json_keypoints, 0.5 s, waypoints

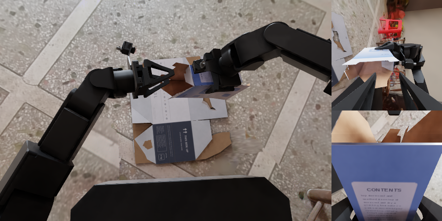R 464 -89 307, -7 42 -91, 99 16 0, 64. L 455 27 371, 15 -97 -19, 2 -18 98, 51. Camera 226 64 950, 23 -5 -97, -5 -100 4
{"right": {"points": [471.9, -139.6, 416.1, 422.2, -96.2, 307.5, 504.9, -82.7, 307.3]}, "left": {"points": [436.8, 143.7, 393.0, 455.4, 20.5, 405.7, 453.7, 33.7, 335.7]}}

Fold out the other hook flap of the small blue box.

{"right": {"points": [471.9, -139.6, 416.0, 428.7, -95.2, 307.3, 498.2, -83.9, 307.2]}, "left": {"points": [440.6, 106.2, 386.6, 458.6, -16.8, 401.1, 457.1, -4.7, 331.0]}}
